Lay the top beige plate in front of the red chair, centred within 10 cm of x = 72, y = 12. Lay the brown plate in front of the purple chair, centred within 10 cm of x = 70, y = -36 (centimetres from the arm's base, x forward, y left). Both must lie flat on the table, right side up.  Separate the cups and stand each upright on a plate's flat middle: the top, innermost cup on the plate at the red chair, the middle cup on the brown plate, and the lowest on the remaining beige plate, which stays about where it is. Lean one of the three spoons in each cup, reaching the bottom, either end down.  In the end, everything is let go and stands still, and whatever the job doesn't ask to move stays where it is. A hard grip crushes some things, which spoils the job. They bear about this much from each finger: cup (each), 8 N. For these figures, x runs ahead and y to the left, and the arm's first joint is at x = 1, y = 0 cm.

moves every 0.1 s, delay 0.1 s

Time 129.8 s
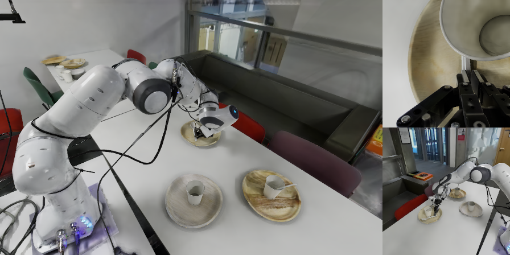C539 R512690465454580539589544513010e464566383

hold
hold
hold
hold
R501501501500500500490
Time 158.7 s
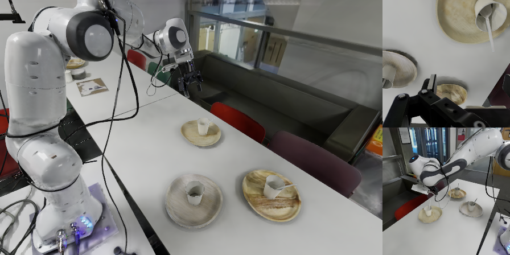C539 R507621463529592473568500574087e427532381

R502501501
R502501502
R502501502
R502501501
R502501501
R502501501
R502501502
R501501502
R501500502
R501500502
R501499502
R501499501
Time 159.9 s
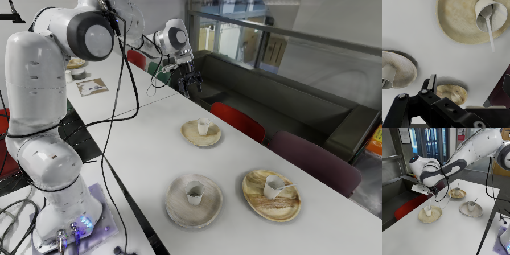C539 R508621463529592473568500574087e427532381

hold
hold
hold
hold
hold
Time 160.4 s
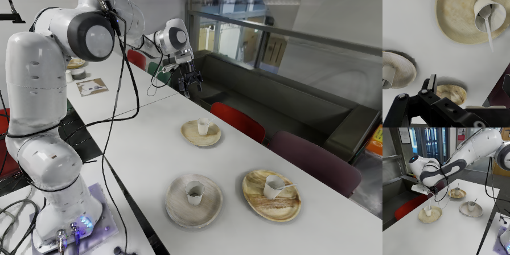C539 R508621463529592473568500574087e428532381

done
